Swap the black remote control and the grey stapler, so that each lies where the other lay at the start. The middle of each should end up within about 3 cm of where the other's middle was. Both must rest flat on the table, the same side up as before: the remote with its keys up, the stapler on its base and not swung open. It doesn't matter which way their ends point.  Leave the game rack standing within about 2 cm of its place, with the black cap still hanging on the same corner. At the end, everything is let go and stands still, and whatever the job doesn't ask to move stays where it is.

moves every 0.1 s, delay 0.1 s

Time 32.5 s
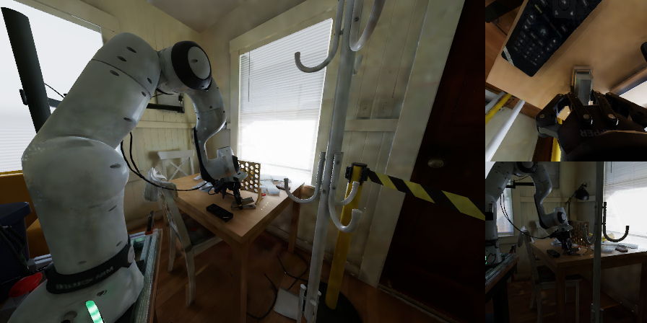C512 R500605433527596504485500599036e452457362

hold
hold
hold
R500500500499500500526
R500500500499500500526
R500500499499500500526
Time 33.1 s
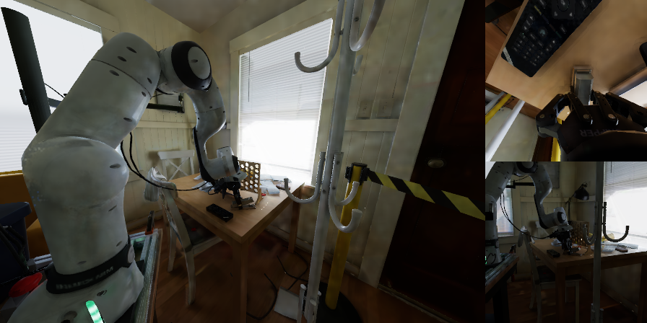C512 R500605433527596504485500599040e452457362

R500500498499500500518
R500501497499500500508
R500501497
R500501497
R500501498
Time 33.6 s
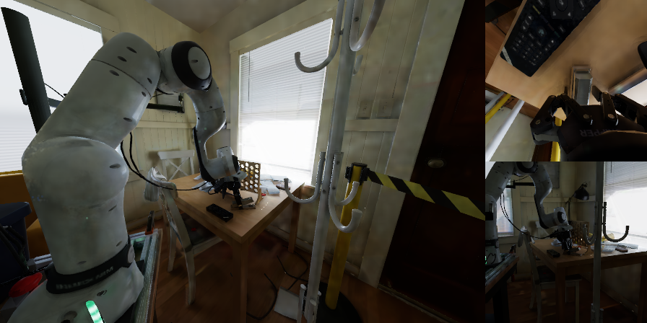C512 R500605433527596504485500599062e452457362

hold
hold
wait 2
R499483500500502500500
R498466501500504500500
R495448498500512501500
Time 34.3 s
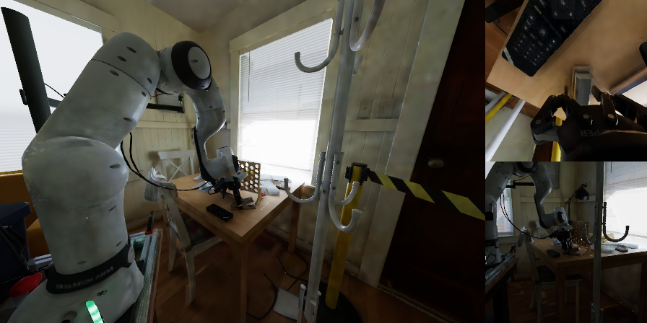C512 R500605433527596503486500599062e452456361

R492434494500518502500
R488438485500522502506
R485447478501525503506
R481463471501528503508
R479475469501529503500
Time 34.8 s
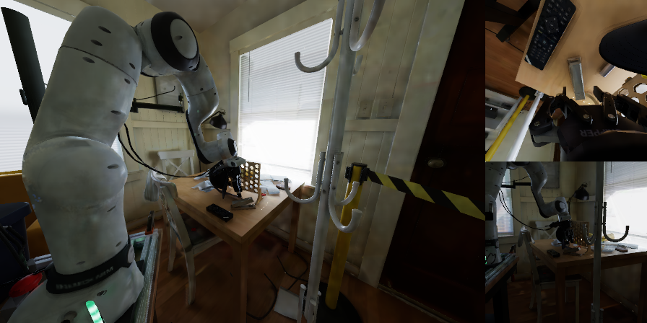C512 R499585431527596496509501600068e446448352

R472487469502530503507
R465495470502530503505
R457504474502527503517
R452509478502524502513
R452511481502521502511
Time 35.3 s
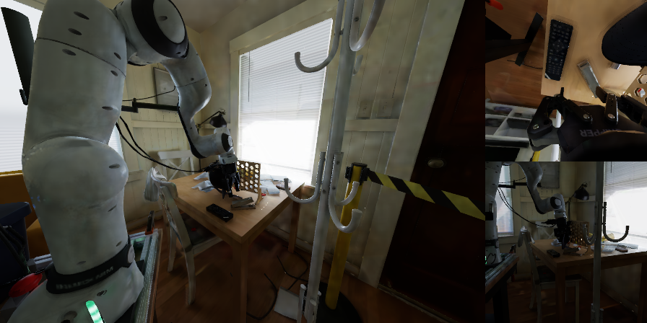C512 R490583421521597489542501591083e441443347

R456512485502517501500
R464510489502513501500
R471508493503510501500
R476506496504508501500
R480505498504506501500
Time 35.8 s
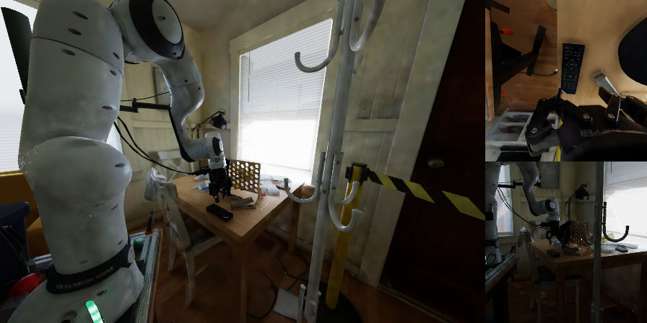C512 R477589416518597484556503583088e438443347

R482504499504505501500
R484503501503505501500
R485503501503504500500
R485503502503504500500
R485504502504504500500
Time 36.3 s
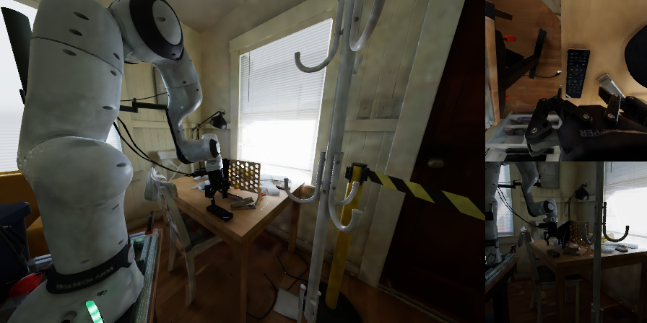C512 R473591415518597484559503580088e438443347

R488503503504503501500
R491502503503503501500
R494501503503502500500
R494500503503502500500
R494500503503502500500
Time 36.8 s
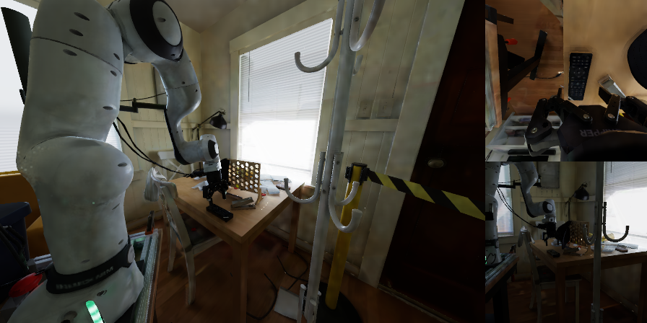C512 R471592414517597484561502580088e437443347

R494500504503502500500
R496500503503502500500
R498499501
hold
R501498499
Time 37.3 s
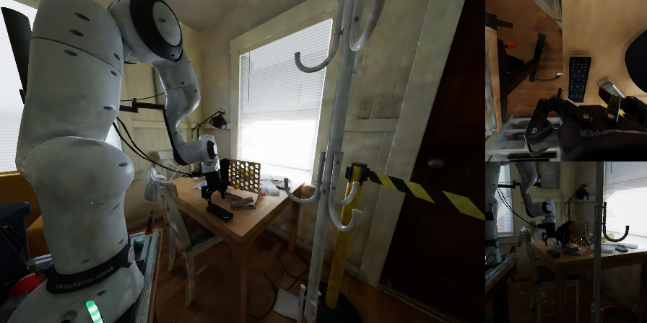C512 R469592415517598486562500579088e437443347

R501498499
R500498499
hold
hold
hold
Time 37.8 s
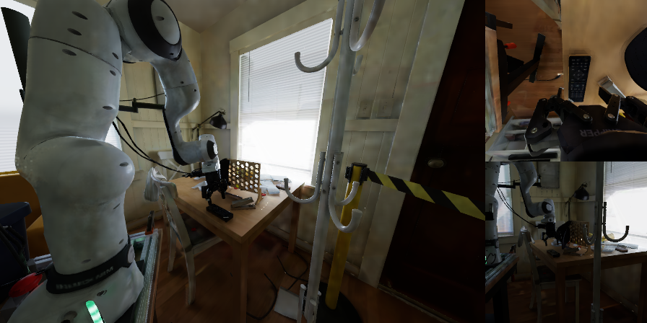C512 R469592415517598487562500578088e437443347

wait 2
R500511501
R500520501
R500525501
R501528501
R503527502
R504524503499499499500
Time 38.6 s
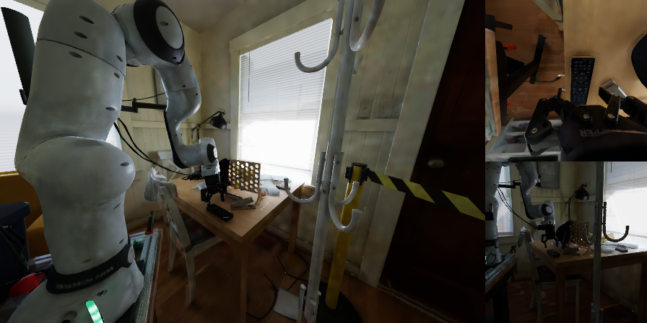C512 R468596414516598487563500578088e438444349

R504521504
R505518506
R505517507
R506516508
R506517507
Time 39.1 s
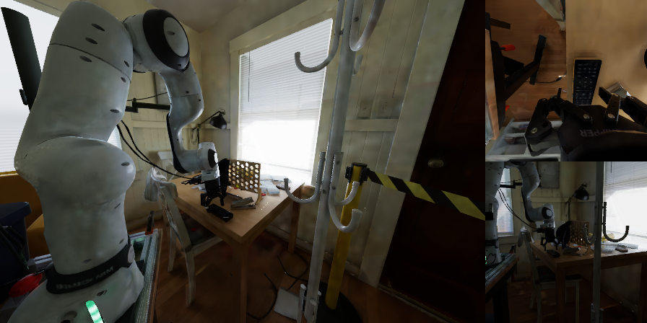C512 R468601413515598487563501578088e439446353

R506514507
R506512507
R506509507
R506507507
R505507507
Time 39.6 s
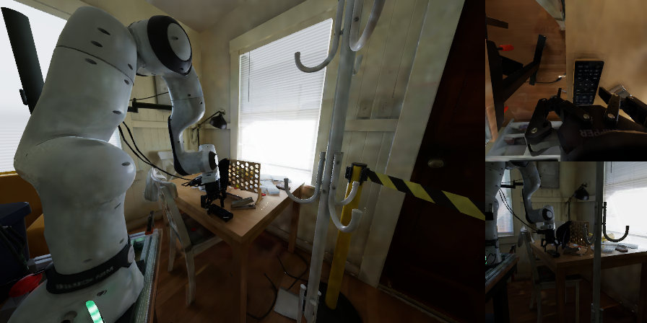C512 R468604414515598487563501578088e440448355

R505507507
R504507505
R503505504
R502503502
hold
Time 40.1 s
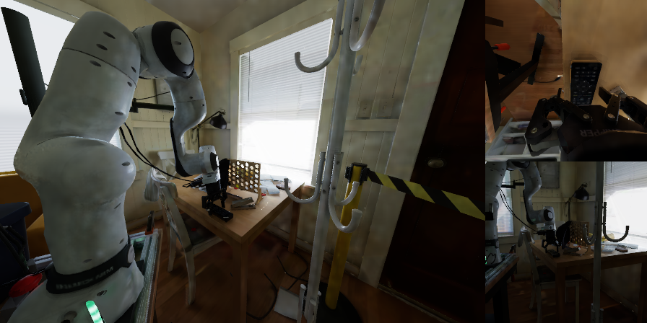C512 R469605415517598486562500578088e441449357

hold
R500498499
R500498499
R500498499
R500498499
R500498499
R500498499
R500498499
R500498499
R500498499500500500460
R500498498500500500460
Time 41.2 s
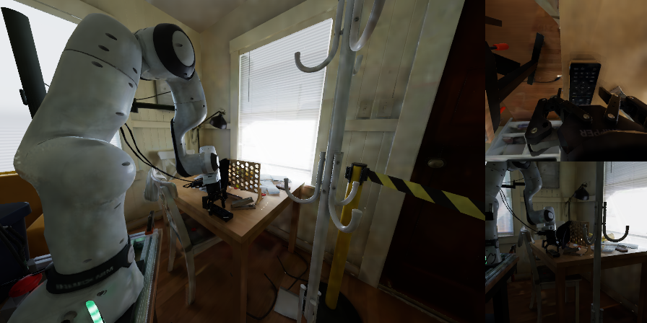C512 R470606416517598486562500578087e441449357

R500498498500500500460
R499499498500500501460
R499499498500500501460
R499500497500500501460
R499501497500500501460
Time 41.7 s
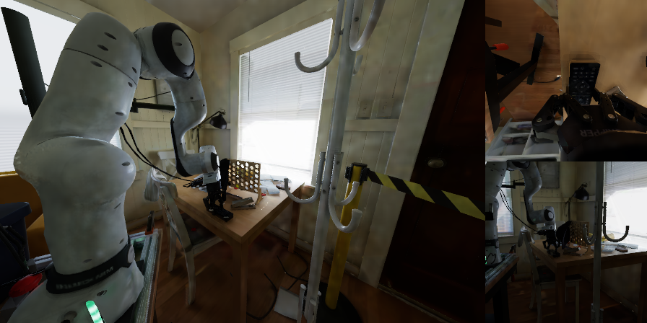C512 R470605416517598487562500578055e441449357

R499500498500500501460
hold
hold
hold
hold
R499488501
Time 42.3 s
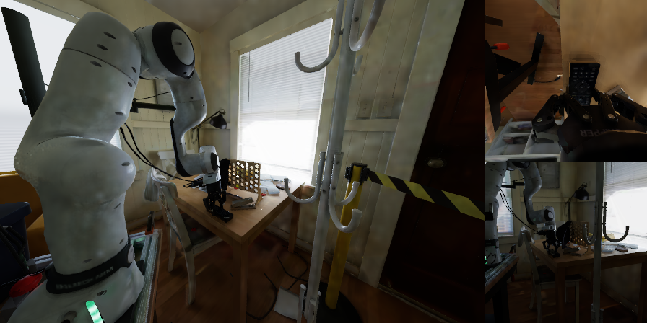C512 R470605415517598486562500578055e441449356

R498477501
R499471501
R499469500
R499477499
R499486498
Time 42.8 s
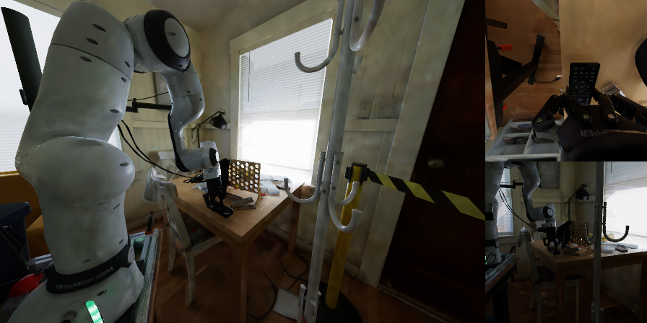C512 R470599416516598487562500578055e440446353

R499494498
R499498498
hold
hold
hold
